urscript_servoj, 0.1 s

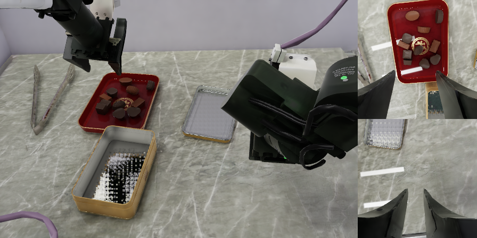R joints 60 70 45 -39 46 57, 207 -133 136, 77 -10 -63, -12 -99 1, 27. L joints -14 107 86 -33 -1 -2, 448 195 144, 57 -12 -82, -21 -98 0, 76. Camera -138 12 516, 73 2 -68, 0 -100 -2
servoj([1.0489, 1.2283, 0.7774, -0.6864, 0.8044, 0.9881]) # right
rq_move(178) # right
servoj([-0.2456, 1.8679, 1.5012, -0.5820, -0.0199, -0.0301]) # left
rq_move(38) # left

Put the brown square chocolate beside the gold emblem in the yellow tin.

servoj([1.0465, 1.2178, 0.7530, -0.6485, 0.8620, 0.9843]) # right
rq_move(181) # right
servoj([-0.2526, 1.8646, 1.5319, -0.6181, -0.0029, -0.0080]) # left
rq_move(41) # left
